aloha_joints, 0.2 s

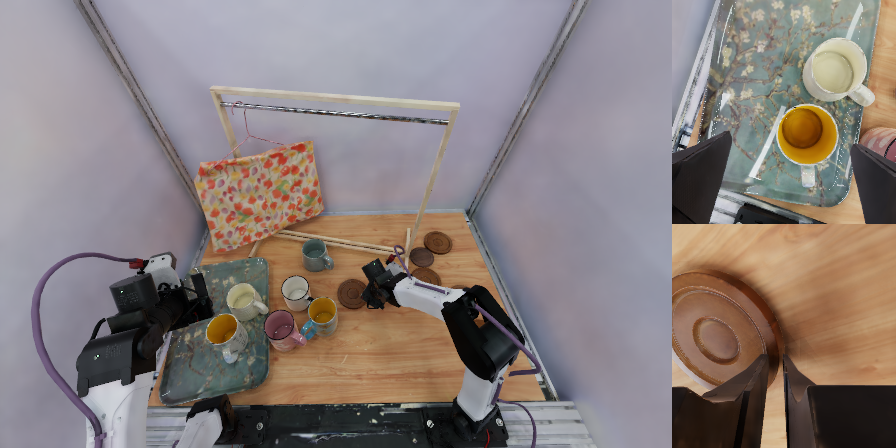R joints 32 107 61 -18 9 63, 344 -89 21, 46 10 -88, -47 -82 -33, 12. L joints 14 50 69 -60 -2 -1, 213 364 281, 72 21 -66, 27 -96 0, 90. Camera -55 1 873, 66 1 -75, -1 -100 -3
[0.242, 0.873, 1.208, -1.054, -0.036, -0.016, 1.00, 0.550, 1.865, 1.072, -0.313, 0.161, 1.098, 0.14]

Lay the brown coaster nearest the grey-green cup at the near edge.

[0.242, 0.873, 1.208, -1.054, -0.036, -0.016, 1.00, 0.551, 1.808, 1.132, -0.374, 0.163, 1.098, 0.00]
